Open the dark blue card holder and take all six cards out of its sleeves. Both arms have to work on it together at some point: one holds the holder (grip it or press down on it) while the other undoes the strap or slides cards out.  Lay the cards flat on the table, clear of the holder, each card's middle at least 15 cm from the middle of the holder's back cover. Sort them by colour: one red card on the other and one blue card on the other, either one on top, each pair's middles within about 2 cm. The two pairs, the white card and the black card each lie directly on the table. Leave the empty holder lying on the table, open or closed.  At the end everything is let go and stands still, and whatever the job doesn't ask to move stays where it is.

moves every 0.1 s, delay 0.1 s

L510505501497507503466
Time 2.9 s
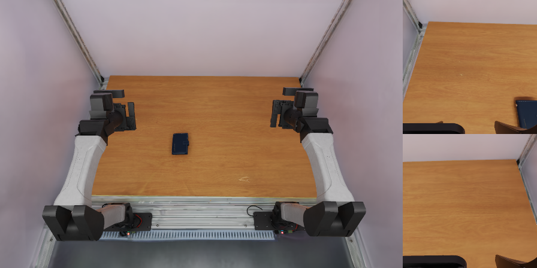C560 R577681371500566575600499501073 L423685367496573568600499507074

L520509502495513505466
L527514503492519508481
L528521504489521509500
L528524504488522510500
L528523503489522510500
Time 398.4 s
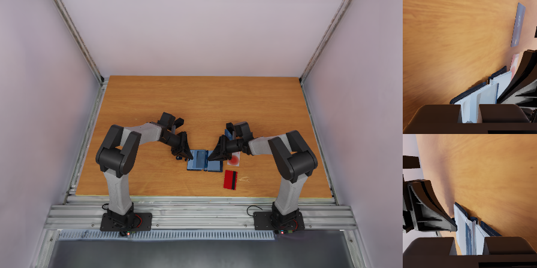C560 R507729350414550507550586497006 L490734349572568487569427499000

R499502501 L487521499500499511500
R498502501 L487521499500499511500
R497502501 L487521499500499511500
R496502501 L487521499500499511500
R495502501 L487521498500499511500
R494502501 L487521499500499511500
R494502500 L487521499500499511500
R495502500 L487521499500499511500
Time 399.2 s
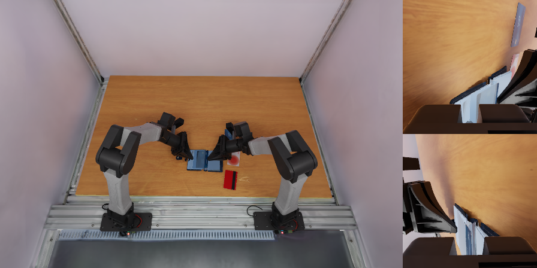C560 R506730351414551508551586497006 L490734349572568487569427499000

R495502500 L487521498500499511500
R495502500 L487521499500499511500
R495502500 L487521499500499511500
R496501500 L487521499500499511500
R497501501 L487521499500499511500
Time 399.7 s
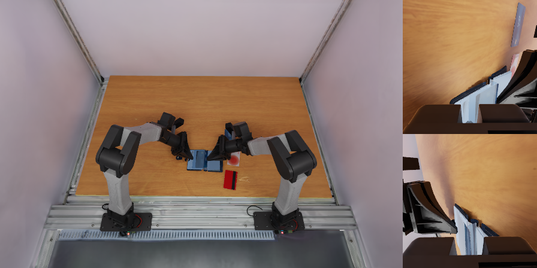C560 R506730351414551508551586497006 L490734349572568487569427499000

R498501501 L487521499500499511500
L487521499500499511500
L487521499500499511500
L487521499500499511500
L487521498500499511500
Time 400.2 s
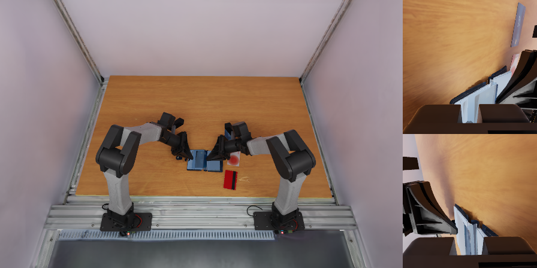C560 R505730350414551507550586496006 L490734349572568487569428499000

L487521499500499511500
R503497501 L487521499500499511500
R505494500 L487521499500499511500
R507488500 L487521499500499511500
R508483500 L487521499500499511500
R505481501502500498494 L487521499500499511500
R502480503504500497494 L487521499501499511500
R497481508507500498500 L487521499500499511500
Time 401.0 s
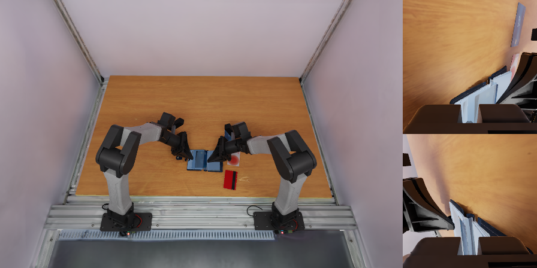C560 R506730348416555503554584491000 L490734349572568487569428499000

R494482510508500499500 L487521498500499511500
R492484508507500500500 L487521499500499511500
R493486506506500500500 L487521499500499511500
R495489505505500501500 L487521499500499511500
R495491505504500501500 L487521499500499511500
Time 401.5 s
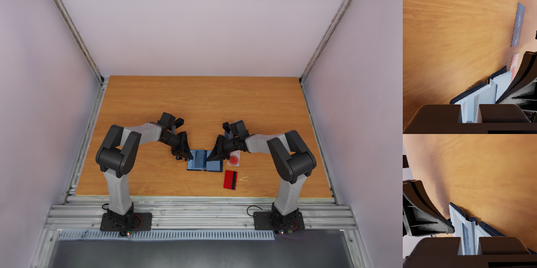C560 R505730349419558504558581494000 L490734349572568487569428499000

R496491505504500502500 L487521499501499511500
R496491505504500502500 L487521499500499511500
R497491504503501502500 L487521498500499511500
R498491504503501502500 L487521499500499511500
R498491504503501502500 L487521499500499511500
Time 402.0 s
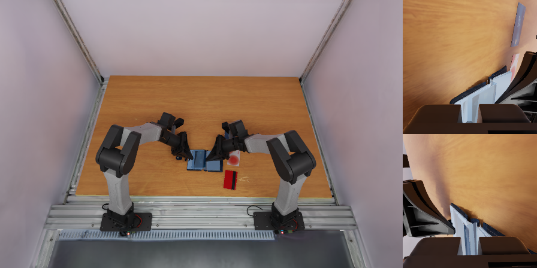C560 R504730350419558505558581495000 L490734349572568487569428499000

R499492504 L487521499500499511500
R499492503 L487521499500499511500
R499492502 L487521499500499511500
R500493501 L487521499500499511500
R500493501 L487521499501499511500
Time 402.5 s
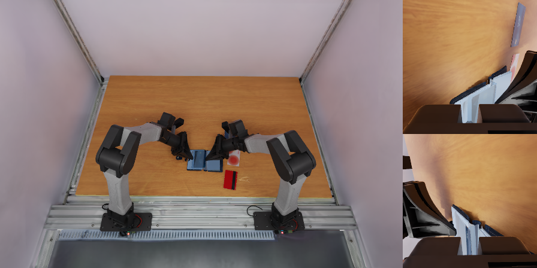C560 R504730350419558506558582496000 L490734349572568487569428499000

R500494500 L487521499501499511500
R500497499 L487521498500499511500
L487521498500499511500
L487521498500499511500
L487521499500499511500
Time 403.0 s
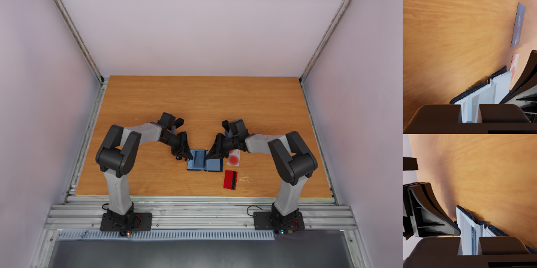C560 R503728351418557507557582497000 L490734349572568487569428499000

L487521499500499511500
L487521499500499511500
R504500498499499495514 L487521499501499511500
R508499498498499491510 L487521499500499511500
R508497502501499489508 L487521498500499511500
R502497510506499492495 L487521499500499511500
R498500511507499493500 L487521499501499511500
R497503508505499495500 L487521499500499511500
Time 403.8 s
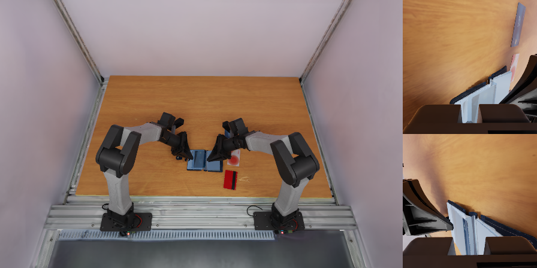C560 R506728349424565504565576493007 L490734349572568487569428499000

R496505506503499497500 L487521498500499511500
R497504506503499498500 L487521499500499511500
R498503506 L487521499500499511500
R498503506 L487521499500499511500
R498502506 L487521499500499511500
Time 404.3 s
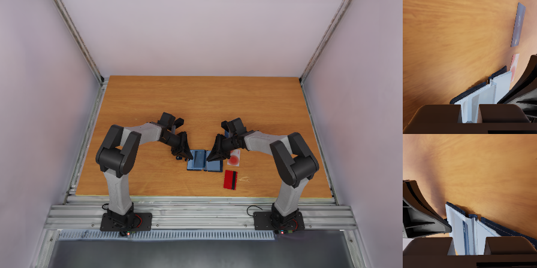C560 R506729349426567505567574494007 L490734349572568487569428499000

R498502506 L487521499501499511500
R498502506 L487521499501499511500
R498503504 L487521498500499511500
R499505501 L487521498500499511500
R500506499 L487521498500499511500
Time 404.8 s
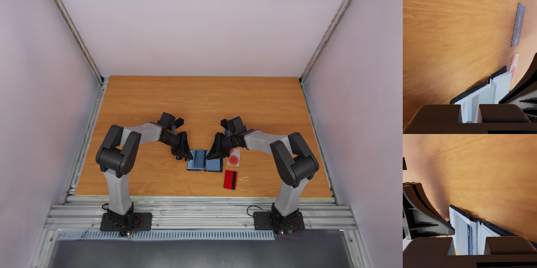C560 R505728351426567507567574497007 L490734349572568487569428499000

R501505499 L487521499500499511500
R500503500 L487521499500499511500
L487521499500499511500
L487521499500499511500
L487521499500499511500
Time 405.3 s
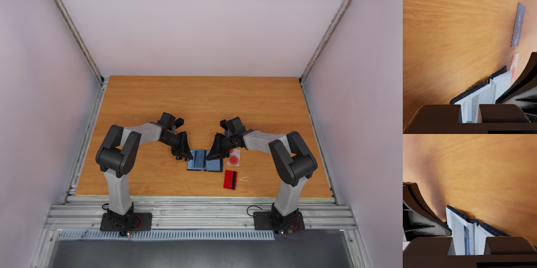C560 R505730351427568506568574497007 L490734349572568487569428499000

L487521499500499511500
R499501500 L487521499501499511500
R498502500 L487521499501499511500
R497503500 L487521498500499511500
R496503501 L487521498500499511500
R495503501 L487521499500499511500
R495504501 L487521499500499511500
R497503500 L487521499501499511500
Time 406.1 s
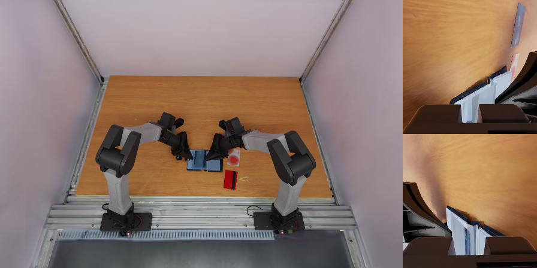C560 R504730351426567505567574498007 L490734349572568487569428499000

R499503500 L487521499500499511500
L487521498500499511500
L487521499500499511500
L487521499500499511500
L487521499501499511500
L487521499501499511500
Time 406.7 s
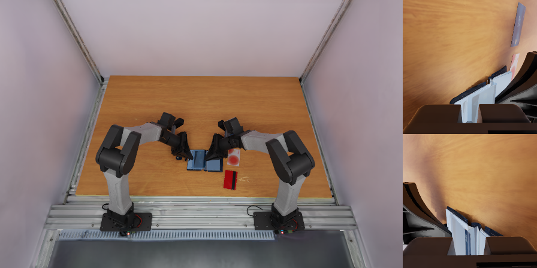C560 R503731351426568505568574497007 L490734349572568487569428499000

L487521498500499511500
L487521498500499511500
L487521498500499511500
L487521499500499511500
R500502499 L487521499500499511500
R500502499 L487521499500499511500
R500502499 L487521499501499511500
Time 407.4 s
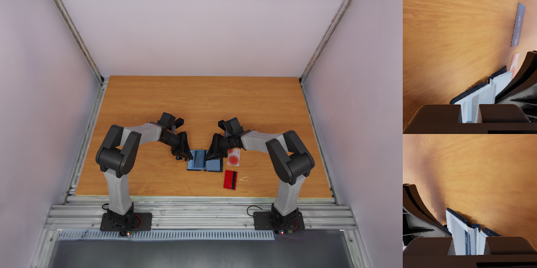C560 R503731351427568506568574497007 L490734349572568487569428499000

R500502498 L487521499500499511500
R500502498 L487521498500499511500
R500502498 L487521499501499511500
R500502498 L487521499500499511500
R500502498 L487521498500499511500
R500502498 L487521499501499511500
R501501498 L487521499500499511500
R501501498 L487521498500499511500
R501501498 L487521499501499511500
R501501498 L487521499500499511500
L487521498500499511500
L487521499501499511500
L487521499500499511500
L487521498500499511500
L487521499501499511500
L487521499501499511500
L487521498500499511500
R501501499499500500493 L487521498500499511500
R501501499499500500493 L487521499500499511500
L487521499500499511500
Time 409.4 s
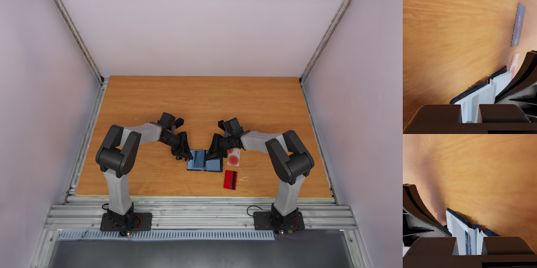C560 R503731351426567506567574497003 L490734349572568487569428499000

L487521499500499511500
L487521499501499511500
L487521499501499511500
L487521498500499511500
L487521498500499511500
L487521499500499511500
L487521499500499511500
L487521499501499511500
L487521499501499511500
L487521499500499511500
R502498499 L487521498500499511500
R504495499500500501497 L487521499501499511500
R507494499501500505497 L487521499500499511500
R509493498501500507497 L487521498500499511500
R511493498502500508497 L487521499501499511500
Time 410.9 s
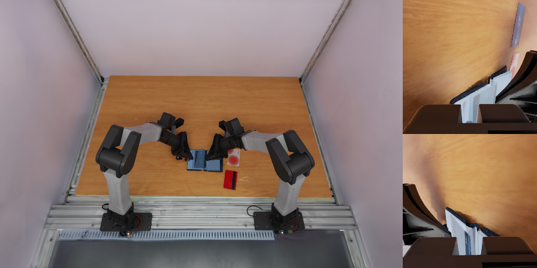C560 R503731351425566505565576496003 L490734349572568487569427499000

R513493498501500508497 L487521499501499511500
R514493500502500507497 L486521499500499511500
R514494501503501506498 L486521499500499511500
R512494503504501505498 L486521500501499511500
R512494503505501505498 L486521500501499511500
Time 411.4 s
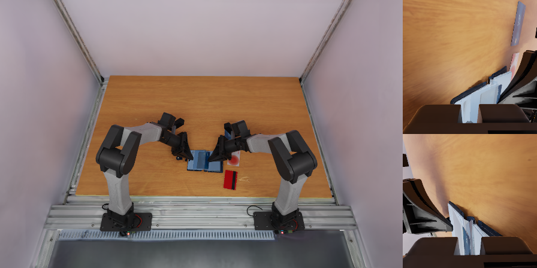C560 R507730349418557503557582494002 L490734349572568486569427499000

R510495505505501503498 L486521500501499511500
R507495505505501501498 L486521500501499511500
R504495506506501500498 L486521500501499511500
R504496507506501500499 L486521500501499511500
R504496507506501500499 L486521500501499511500
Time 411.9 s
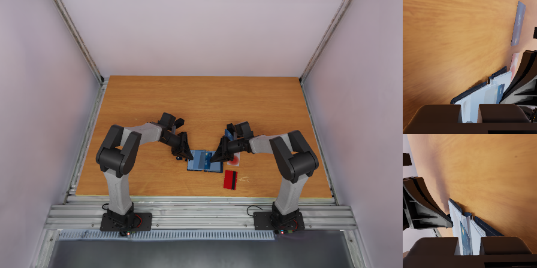C560 R509730348416554503554584493002 L490734349572568486569427499000

R503496507506501500499 L486521500501499511500
R503496507506501499499 L486521500501499511500
R502496507505501499499 L486521500501499511500
R501496507505501499499 L486521500501499511500
R500496506504501500499 L486521500501499511500
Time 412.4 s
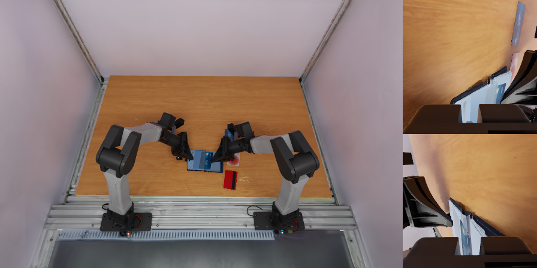C560 R510730348416553503553584495002 L490734349572568486569427499000

R500496506503502500499 L486521500501499511500
R500496505 L486521500501499511500
R499496504 L486521500501499511500
R498496504 L486521500501499511500
R498496503 L486521500501499511500
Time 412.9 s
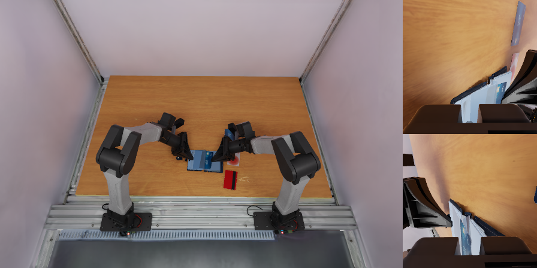C560 R510730349416554505554584497002 L490734349572568486569427499000

R501495502501500503499 L486521500501499511500
R503494499500500504499 L486521500501499511500
R503495497500500504499 L486521500501499511500
R503494495499499504499 L486521500501499511500
R503493494498498503499 L486521500501499511500
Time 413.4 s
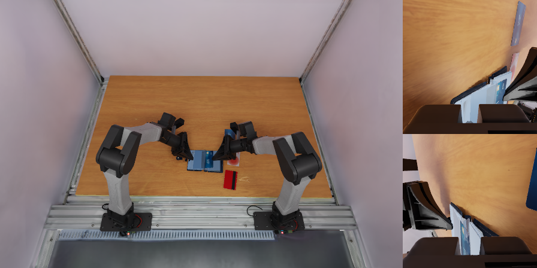C560 R511729351416553509553585498002 L490734349572568486569427499000

R501494493497498503499 L486521500501499511500
R499495492497497503499 L486521500501499511500
R498496491497496503499 L486521500501499511500
R498496491497496503499 L486521500501499511500
R498495491497496503499 L486521500501499511500
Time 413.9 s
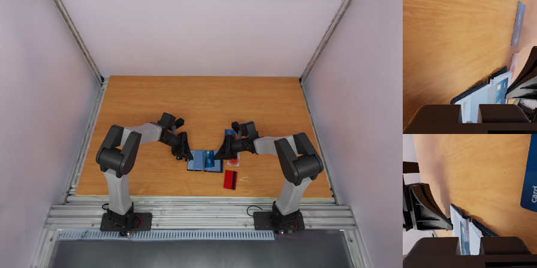C560 R513729351416553510553584498001 L490734349572568486569427499000

R497495492498497504499 L486521500501499511500
R497495494499497504499 L486521500501499511500
R497496495499498503499 L486521500501499511500
R498497496 L486521500501499511500
R498498497 L486521500501499511500
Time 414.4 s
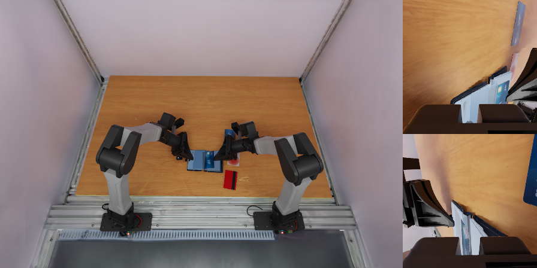C560 R512728350415552508552585497001 L490734349572568486569427499000

R499499498 L486521500501499511500
L486521500501499511500
L486521500501499511500
L486521500501499511500
L486521500501499511500
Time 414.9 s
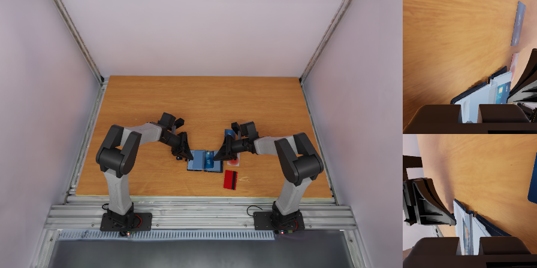C560 R512728349414551507551586498001 L490734349572568486569427499000

L486521500501499511500
L486521500501499511500
R503501500 L486521500501499511500
R505501500 L486521500501499511500
R508501499 L486521500501499511500
R510500499 L486521500501499511500
R513500499 L486521500501499511500
R515501500 L486521500501499511500
R516502500 L486521500501499511500
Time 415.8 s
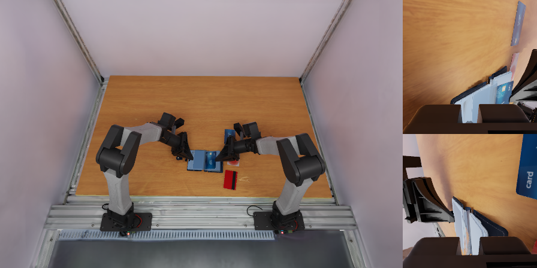C560 R515727348414550506550586495000 L490734349572568486569427499000

R515503501503499499500 L486521500501499511500
R512503501503499499500 L486521500501499511500
R511503502503499499500 L486521500501499511500
R511503502503499499500 L486521500501499511500
R511503502503499498500 L486521500501499511500
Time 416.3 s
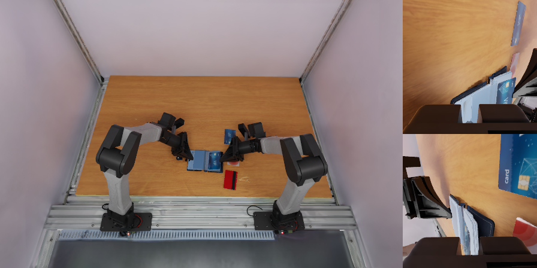C560 R520727348413550506549587495000 L490734349572568486569427499000

R508503502503499498500 L486521500501499511500
R507503503503499498500 L486521500501499511500
R507503504503500498500 L486521500501499511500
R506502504503500498500 L486521500501499511500
R504502505503500498500 L486521500501499511500
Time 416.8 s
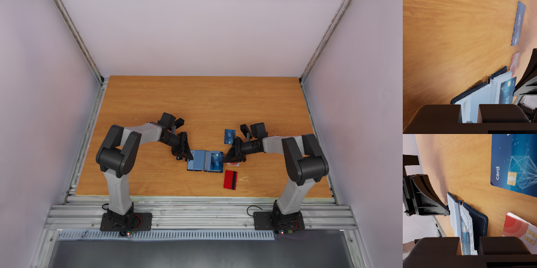C560 R522728347413550505549587495000 L490734349572568486569427499000

R503502504503500498500 L486521500501499511500
R503502504 L486521500501499511500
R503502504 L486521500501499511500
R502502504 L486521500501499511500
R502502504 L486521500501499511500
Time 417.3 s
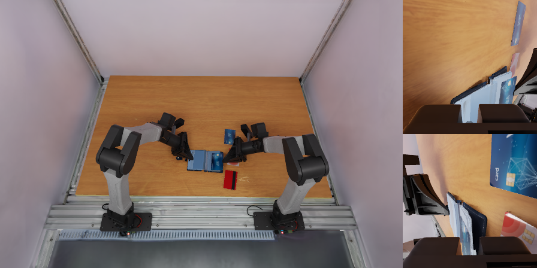C560 R523728347413550505550587496000 L490734349572568486569427499000

R501501504 L486521500501499511500
R501501504 L486521500501499511500
R500501504 L486521500501499511500
R500500504 L486521500501499511500
R500500503 L486521500501499511500
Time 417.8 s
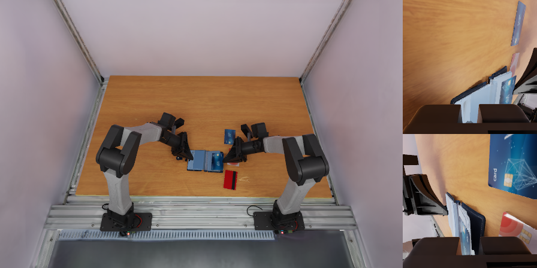C560 R523728347414551506550586497000 L490734349572568486569427499000

R500499503 L486521500501499511500
R500499503 L486521500501499511500
R499499503 L486521500501499511500
R499499502 L486521500501499511500
L486521500501499511500
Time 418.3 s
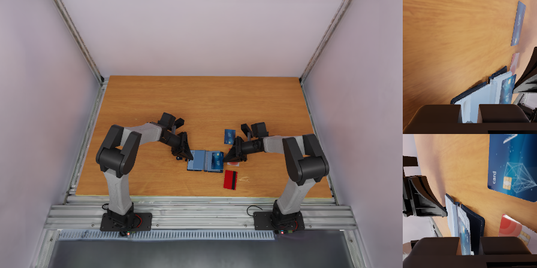C560 R523729348414551507551586497000 L490734349572568486569427499000

L486521500501499511500
L486521500501499511500
R499501500 L486521500501499511500
R499502500 L486521500501499511500
R499503500 L486521500501499511500
R499504500 L486521500501499511500
R499505499499500501514 L486521500501499511500
R498506498498500501510 L486521500501499511500
R498507497498500501508 L486521500501499511500
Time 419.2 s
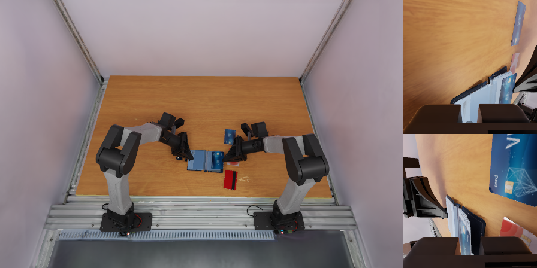C560 R523728349414551508551586499008 L490734349572568486569427499000

R498508496497499500495 L486521500501499511500
R499508494496499500500 L486521500501499511500
R499508493495499500500 L486521500501499511500
R499508494495500500500 L486521500501499511500
R499508494495500500500 L486521500501499511500
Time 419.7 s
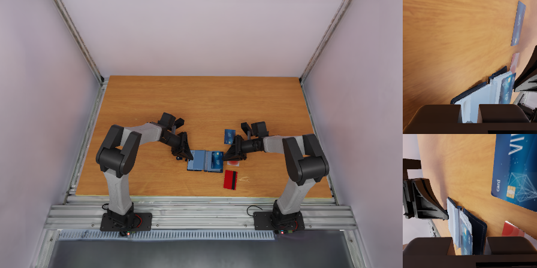C560 R523728350414551509551586501008 L490734349572568486569427499000

R500506494496500500500 L486521500501499511500
R500504495497500501500 L486521500501499511500
R500502496 L486521500501499511500
R500502496 L486521500501499511500
R500501496 L486521500501499511500
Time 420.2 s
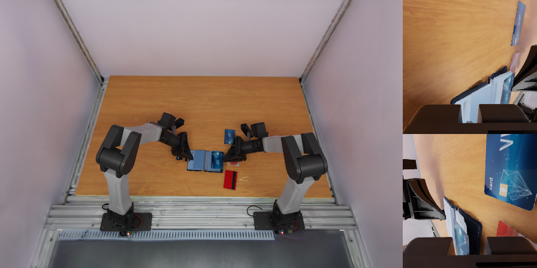C560 R523730349415551508551586498008 L490734349572568486569427499000

R499500496 L486521500501499511500
R500501496 L486521500501499511500
R500500497 L486521500501499511500
R500500498 L486521500501499511500
L486521500501499511500
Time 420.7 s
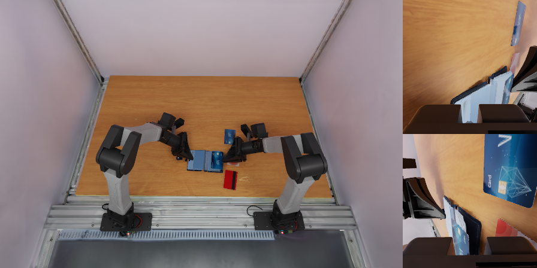C560 R523730349414551507551586497008 L490734349572568486569427499000

L486521500501499511500
L486521500501499511500
L486521500501499511500
R499500500 L486521500501499511500
R497500500 L486521500501499511500
R496499500 L486521500501499511500
R496499500 L486521500501499511500
R496500499 L486521500501499511500
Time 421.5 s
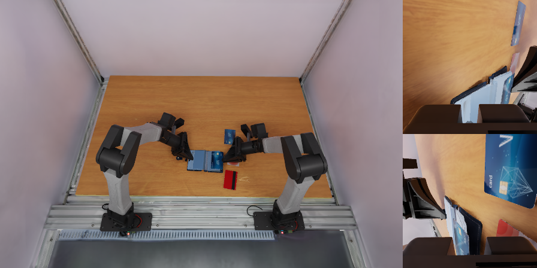C560 R523730349414550507550587497008 L490734349572568486569427499000

R497500499 L486521500501499511500
R498500499 L486521500501499511500
R498500499 L486521500501499511500
R498500499 L486521500501499511500
L486521500501499511500
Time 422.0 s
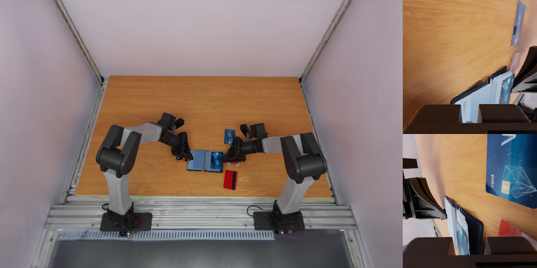C560 R522730349414550507550587497008 L490734349572568486569427499000

L486521500501499511500
L486521500501499511500
L486521500501499511500
L486521500501499511500
R500499501 L486521500501499511500
R500497501 L486521500501499511500
R500497501 L486521500501499511500
R500497501 L486521500501499511500
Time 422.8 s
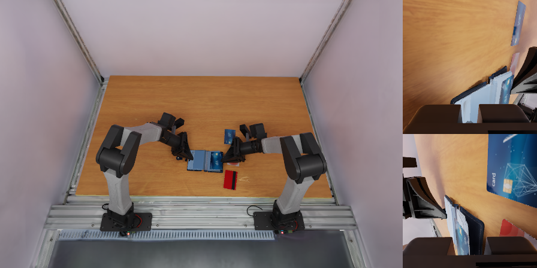C560 R522730348414550507550586497008 L490734349572568486569427499000

R499497501 L486521500501499511500
R497496501 L486521500501499511500
R498496501 L486521500501499511500
R498496502 L486521500501499511500
R499496503 L486521500501499511500
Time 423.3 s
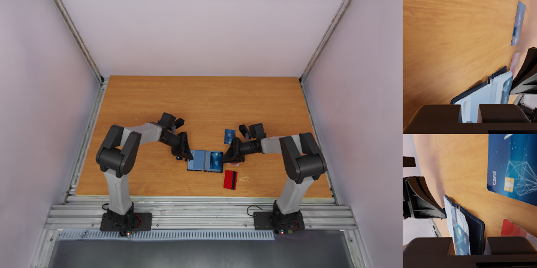C560 R521730348414551506551586496008 L490734349572568486569427499000

R500496503 L486521500501499511500
R500496503 L486521500501499511500
R500496503 L486521500501499511500
R500496503 L486521500501499511500
R500496503 L486521500501499511500
R500496503 L486521500501499511500
R500497502 L486521500501499511500
R500497502 L486521500501499511500
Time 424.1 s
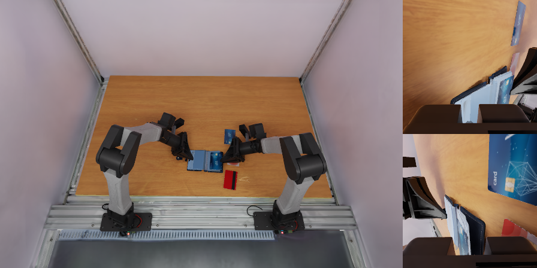C560 R521730348414551507551586496008 L490734349572568486569427499000

R500498502 L486521500501499511500
L486521500501499511500
L486521500501499511500
L486521500501499511500
L486521500501499511500
L486521500501499511500
L486521500501499511500
L486521500501499511500
L486521500501499511500
L486521500501499511500
L486521500501499511500
